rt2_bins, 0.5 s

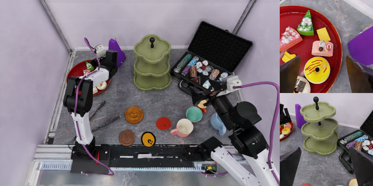R 200 -214 378, 93 37 4, 37 -93 -4, 87. L 518 288 118, 70 59 -40, 65 -76 1, 78. Camera -163 5 954, 49 4 -87, 2 -100 -3

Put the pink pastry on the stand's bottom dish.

0 128 128 128 128 128 128 0 148 142 88 128 128 118 23
